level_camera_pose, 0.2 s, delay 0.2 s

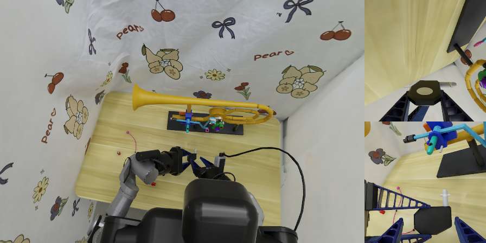R 80 1116 322, -52 34 78, 78 56 27, 60. L 51 1138 333, 64 68 35, 1 -46 89, 37. Camera 1292, 1 91 41, 100 -1 0
R520779331448534578578556527060 L513785333564568535501454589037

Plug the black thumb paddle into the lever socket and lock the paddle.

R522769338445533576575559529059 L513785333564568535501454589000
